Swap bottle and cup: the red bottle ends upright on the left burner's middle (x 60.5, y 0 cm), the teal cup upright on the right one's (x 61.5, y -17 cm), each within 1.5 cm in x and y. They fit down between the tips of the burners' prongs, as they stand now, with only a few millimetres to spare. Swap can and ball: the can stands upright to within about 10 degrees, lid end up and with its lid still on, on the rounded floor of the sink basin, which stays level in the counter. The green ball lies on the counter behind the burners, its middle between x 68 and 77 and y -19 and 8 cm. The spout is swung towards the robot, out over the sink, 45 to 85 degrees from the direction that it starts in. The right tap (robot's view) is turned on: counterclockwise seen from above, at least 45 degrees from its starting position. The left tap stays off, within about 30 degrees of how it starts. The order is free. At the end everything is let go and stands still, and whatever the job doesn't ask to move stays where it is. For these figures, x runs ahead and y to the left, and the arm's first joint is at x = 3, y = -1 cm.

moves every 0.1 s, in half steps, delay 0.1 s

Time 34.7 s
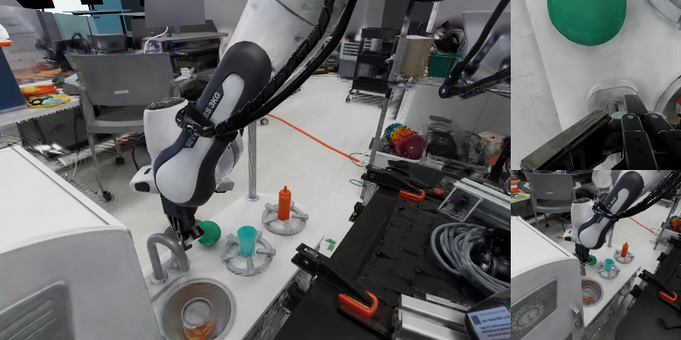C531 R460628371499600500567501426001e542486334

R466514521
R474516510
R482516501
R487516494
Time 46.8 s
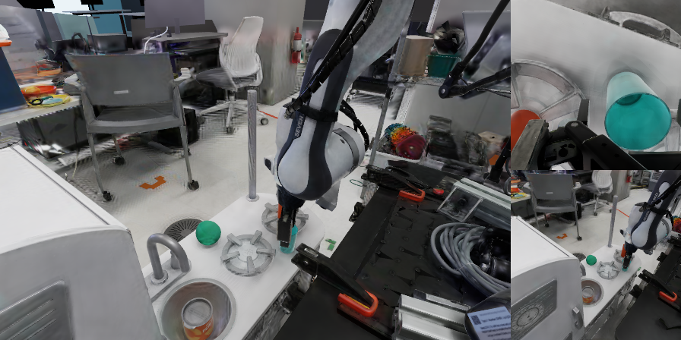C531 R522632384500600500470500405075e556467347

R516404480
R516376480
R511362498
R508358512
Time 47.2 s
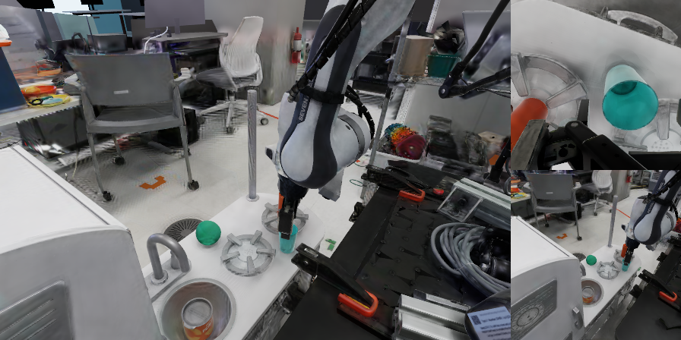C531 R522623384499600501470501405075e557460346

R509384556494502497500
R510410597494502497500
R510444634494500497500
R504468655
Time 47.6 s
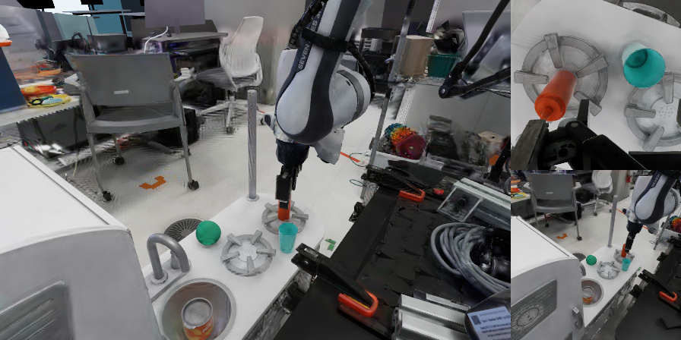C531 R521605396500600502468502405075e562448345

R502510618
R497548577
R494558534
R490552509494498501500
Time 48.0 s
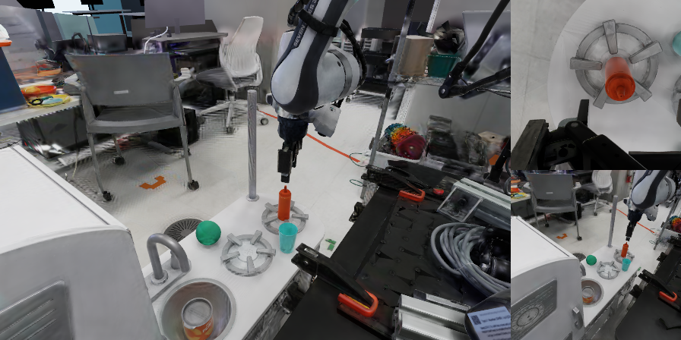C531 R523604411500600502468502405075e566450349

R489532502
R489512504
R493502505
R497500506
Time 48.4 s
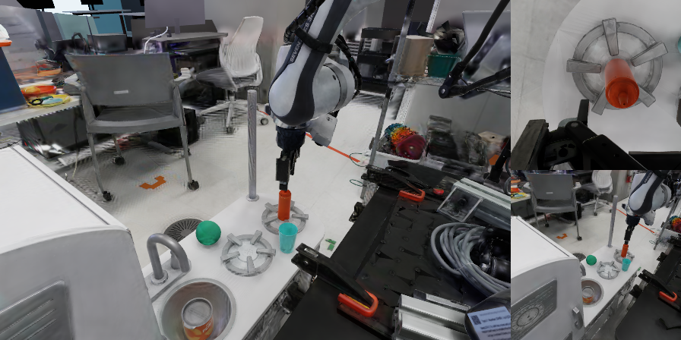C531 R522609411500600501468501405075e565456351

hold
R502504500
R502506498
R501504496
